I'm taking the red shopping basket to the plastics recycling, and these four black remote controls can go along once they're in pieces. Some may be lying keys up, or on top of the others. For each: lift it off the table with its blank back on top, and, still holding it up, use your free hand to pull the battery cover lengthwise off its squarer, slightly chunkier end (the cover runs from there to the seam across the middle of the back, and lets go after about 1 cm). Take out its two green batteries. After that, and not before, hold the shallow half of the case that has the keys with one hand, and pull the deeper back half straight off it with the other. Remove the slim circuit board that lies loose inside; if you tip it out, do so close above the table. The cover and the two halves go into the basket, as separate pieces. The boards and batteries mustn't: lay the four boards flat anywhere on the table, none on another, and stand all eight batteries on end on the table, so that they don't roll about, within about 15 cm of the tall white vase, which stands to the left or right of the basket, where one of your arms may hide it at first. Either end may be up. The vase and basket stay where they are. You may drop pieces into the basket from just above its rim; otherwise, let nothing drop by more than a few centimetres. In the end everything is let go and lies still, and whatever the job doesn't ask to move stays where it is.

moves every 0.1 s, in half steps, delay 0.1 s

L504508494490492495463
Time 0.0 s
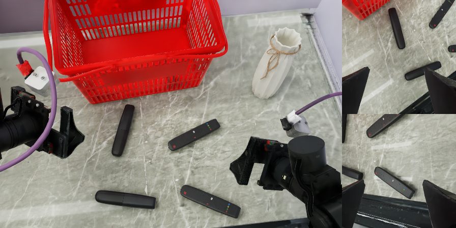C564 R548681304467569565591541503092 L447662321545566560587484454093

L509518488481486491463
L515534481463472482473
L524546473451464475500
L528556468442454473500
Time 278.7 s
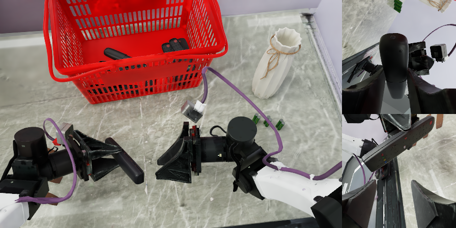C564 R494680303400507500505565576055 L473684313580541544509420559035

R500564508582522473500 L479572489429470554490
R501566510580520471500 L475572486428470558490
R505562512570520470500 L473576486428472562490
R507558512562518472500 L471580484430474568490
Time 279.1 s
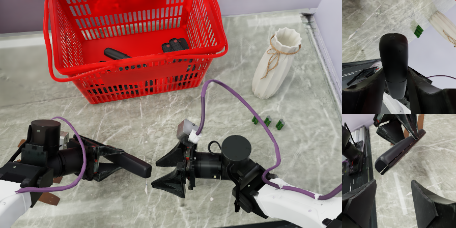C564 R492685301402513512516530594055 L472692313560571538518442580035

R509550513548514475500 L467578480434476572490
R511542513537512478500 L465572476439480575490
R511534511523510483500 L461576476443482575490
R512530509513508489500 L459580474447486575490
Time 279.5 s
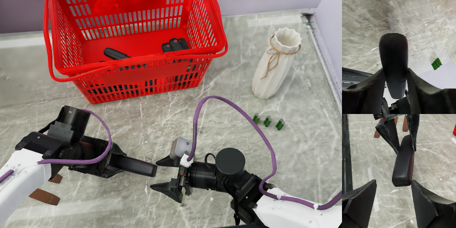C564 R492689302404518521522505597055 L471702313530593519526472592035

R512526505504506492500 L461590474459488558490
R510526503500504494500 L465594474470490540490
R508524500498502494500 L471578476481490523490
R508522498 L477568481487492515490
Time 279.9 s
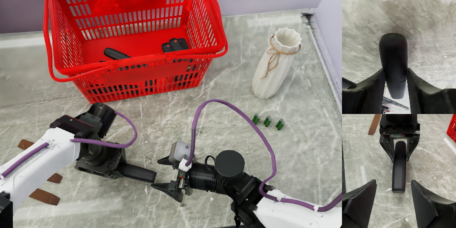C564 R492690302405519524524500597055 L468713311506600504528494596035

R506520498 L485550483489494509490
R506518498 L491534485492494508490
R502512500 L493522486492494506490
R500510502 L491518483490494505490
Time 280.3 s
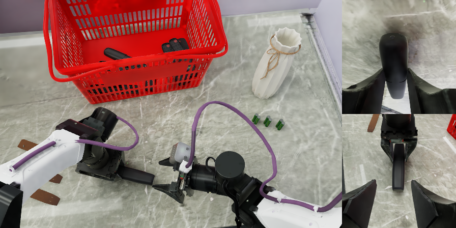C564 R493692302405521524524499597055 L467718312503600504527495596035

R500508502 L491518479488496505490
R500508502 L489518477488496505490
R500506502 L489516477488496505490
L491512479490498505490
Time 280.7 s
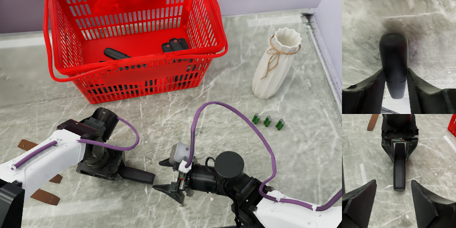C564 R493693302405521524524500597055 L467720311503600503526496597035

L493504486492498504490
L496500492
L498498496
hold
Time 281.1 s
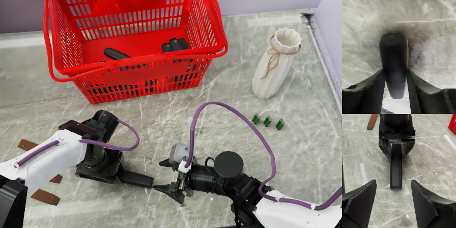C564 R493693302405522524524500597055 L466721309500600499525501597035

hold
L502498504
L502498504
L502498504
L502498504
L502498504
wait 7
L502498502502500500514
L502498502502500500510
L502498502502500500510
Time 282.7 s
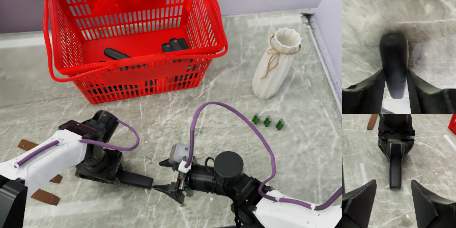C564 R493693302405522524524500597055 L466721309500600499525501597040

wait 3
L500498500
L498496500
L498494500
L496492498
L496492500
L496492500
L496494500
L496494498
L496492500
L496494500
L496494498
L496498498
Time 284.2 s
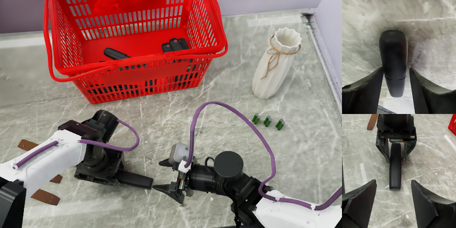C564 R493693302405522524524500597055 L466720309501600500525500597045

L496500498
L496504496
L496504498
L498504498
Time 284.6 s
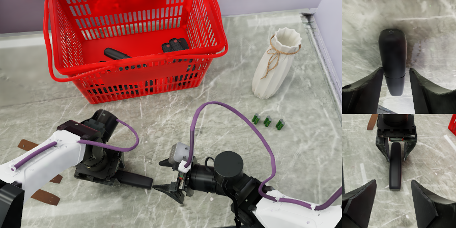C564 R493693302405522524524500597055 L466720309501600500525499597045

L498504498
L498502496
L498502496
L498502496
L498502498
L498502498
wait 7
L500502498498500500460
L500502498498500500460
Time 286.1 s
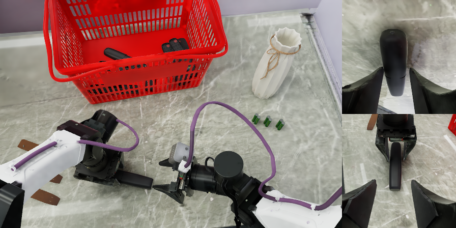C564 R493693302405522524524500597055 L466720309501600500525500597039

L500502498500500500468
L502502500500500500469
L502502500500500500469
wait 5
L502468500
L502436500
R474492506 L506402502
R449484513 L511374511
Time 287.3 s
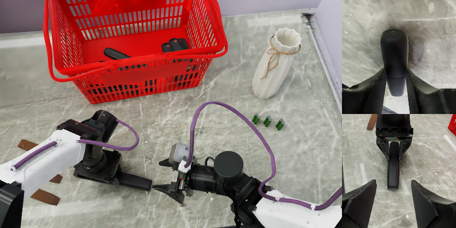C564 R493693302405522524524500597055 L465718307499600497525503597032

R423492517 L511396513506500496490
R413510513 L508432504
R444524505 L504468494
R474520502 L504480496
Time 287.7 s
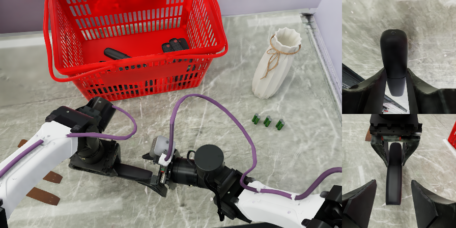C564 R481691306405521523523499597055 L466706309500600499525501597032

R496502500 L508480504
R498494498 L511480511506500496490
R496492496 L511482511506500496490
R496492496 L511484511506500496490
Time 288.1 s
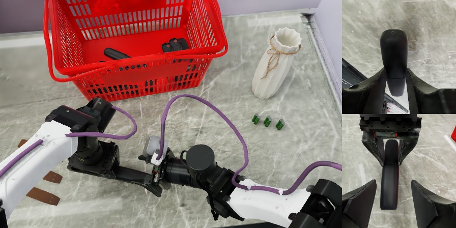C564 R480694306406523524525500597055 L465705308499600498525502597032

R496492496 L508488506504500496490
R496492494 L504492504
R496492496 L502494502
R498494498
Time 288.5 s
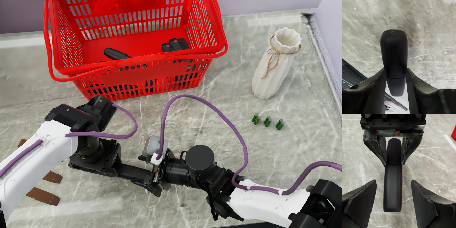C564 R480694306406523524525500597055 L466704309500600499525501597032

R500492500
R500494500
R500494500
R500494500
R500494500
R500494500
R500494500
R500496500
hold
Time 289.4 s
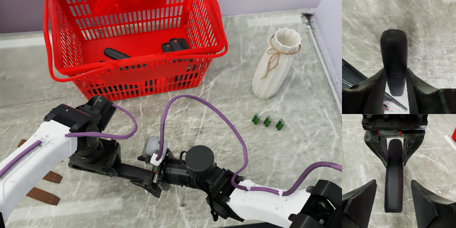C564 R479693306405522524525500597055 L466703309500600500525500597032

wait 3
R496512502
R492524504500500502500
R486536503
R482552503
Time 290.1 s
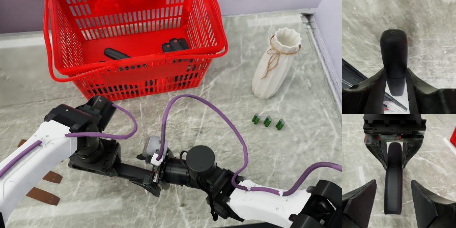C564 R479692306405520524525499597055 L466703309500600500525500597032

R484560501496502498500
R488550503
R492532506
R496524504
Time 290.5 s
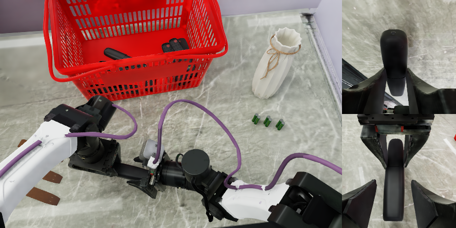C564 R477697306405519524524499597055 L466703309500600500525500597032

R498522502
R500526502
R500528500496500496500
R500530500494500494500
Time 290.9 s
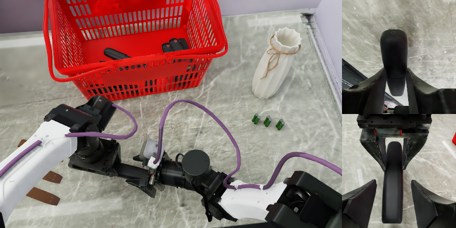C564 R476697307405517525525499597055 L466703309500600500525500597032

R500528500494500494500
R500516500
R500508500
hold
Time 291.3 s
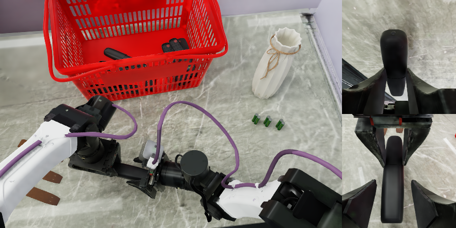C564 R476700307405520525525500597055 L466703309500600500525500597032

R500504500
R502506498
R502506498
R502506498
R502504498
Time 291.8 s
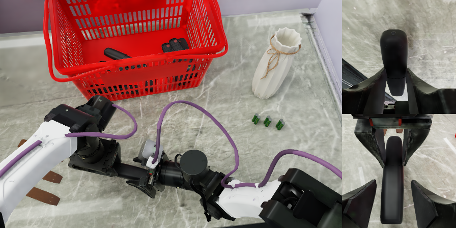C564 R476700307405520524525500597055 L466703309500600500525500597032

R502502500500500500460
R500502500500500500460
R500500500500500500460
R500500500502500500467
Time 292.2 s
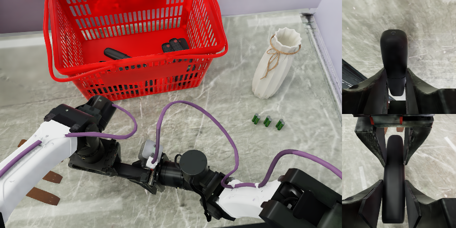C564 R476700307405521524525501597034 L466703309500600500525500597032

R500500500502500500467
R502500500502500500467
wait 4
R510500499 L496502500500500502490
R518500495 L492502500502500504490
R526500494 L488504501502500506490
R535502492 L484504501502500508490
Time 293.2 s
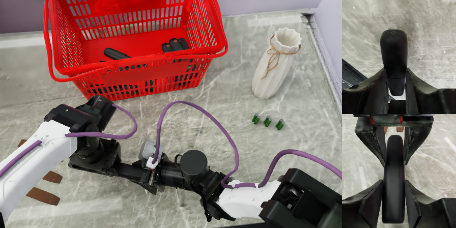C564 R476700307405520524525500597034 L466703309501600500525500597032

R549500487 L478504503501500510490
R561496484 L472506502503498514490
R571496482 L468506504503498516490
R575496482 L457510508505496520490
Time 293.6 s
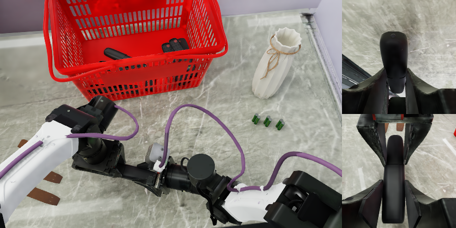C564 R480699305405519525526500597034 L470702308506600498526500597032

R577498483 L443512511506496526490
R579500481 L431518514506494532490
R565508482496498494490 L417522515508494541490
R551514485494498494490 L407528517507492545490
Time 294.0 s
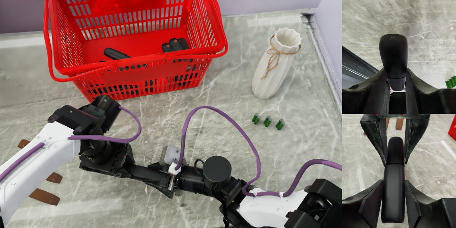C564 R490698303405518526527500596034 L471701309508600499526499597032

R521504489 L438520506504496530490
R509498490 L472514496501502516490
R509498490 L490512493500504508490
R509498490 L498510494
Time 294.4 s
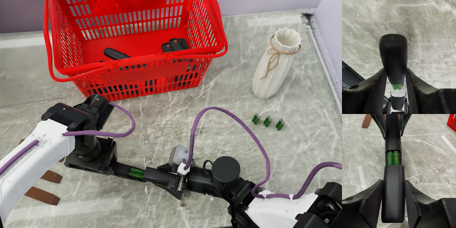C564 R492699303406520527527500596034 L463703310496600501523500597032

R507496490 L504506494
R504494494 L506504498
R502496500 L506502498
L506502500
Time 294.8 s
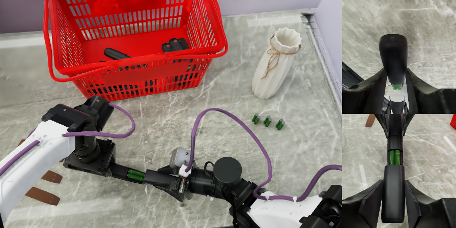C564 R493698302405520524525500597034 L462704310494600501524501597032

R502504502 L506502500
R502504502 L506500500
L506500500
L506500500
L504500500
L504500502
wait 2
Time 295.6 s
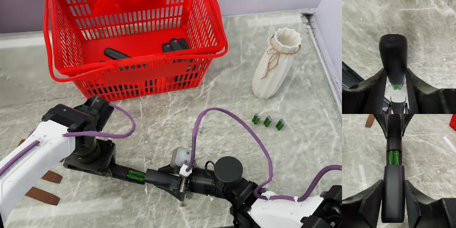C564 R493698302405520525525500597034 L462704309494600500524501597032

hold
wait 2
R508480498
R516456499
R525422525498510498490 L502504500500500496490
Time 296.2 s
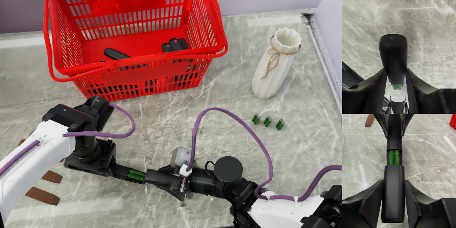C564 R493698302405521525525501597034 L463704309495600500524501597032

R527392552500518498490 L502510500498500492490
R523386582496526496490 L504518500497500486490
R522394601494532492490 L502524498495500482490
R526414608489536489490 L502528498495500480490
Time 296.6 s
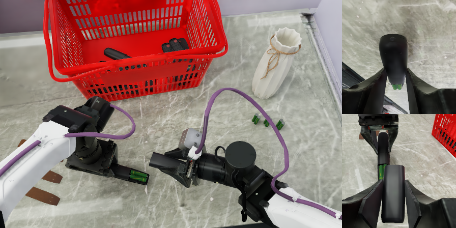C564 R497682310407519533533499594034 L464705309498600500525501597032

R530424608487540487490 L504530502495500478490
R532424610487542487490 L508530502495502476490
R531424614487542489490 L510528505496502474490
R533432620485544489490 L508528502496502474490
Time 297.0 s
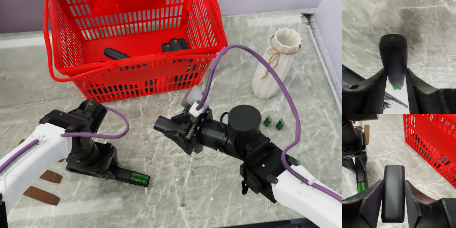C564 R501667327415522548549499587034 L464710309507600496525502597032

R537444622483546489490 L508526502498502472490
R532458604483542491490 L510524503498502474490
R527468586486536493490 L512524503498502474490
R524474572488532495490 L512518505497500476490
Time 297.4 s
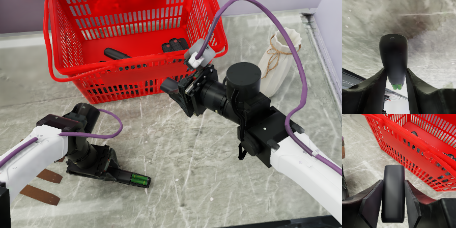C564 R505658345427528562564500577034 L464714309518598494526501597032

R522472567490530495490 L510516503497500478490
R522466571492530498490 L508512500497500480490
R522462571494530498490 L506508500499500484490
R524464572494530500490 L506504500499500488490
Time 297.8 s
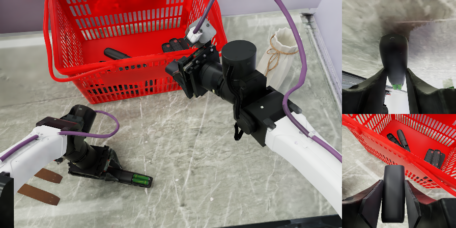C564 R507655355435533569573500568034 L465717309526596492526501596032

R524466572494530500490 L504500500499500490490
R525466594494536498490 L502498500498498492490
R523464618494542498490 L500498498498498494490
R508476631496538498490 L500498498498498494490
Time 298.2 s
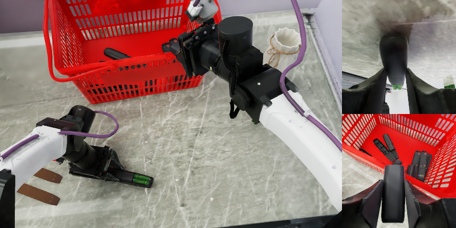C564 R510650367445536576581500559034 L466718309528596492527500596032

R498500628494532498490
R488522603492522498490
R481528585494516500490
R482520559496510502490
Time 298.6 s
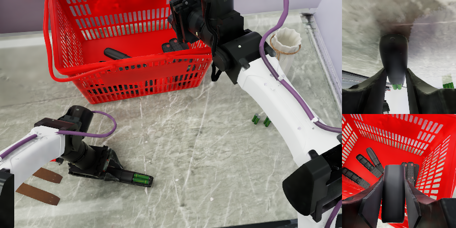C564 R507651387455537581587498549034 L466718309531595492526500597032

R485504545498508502490
R492488526500508504490
R499480514502508504490
R504484502500506504490
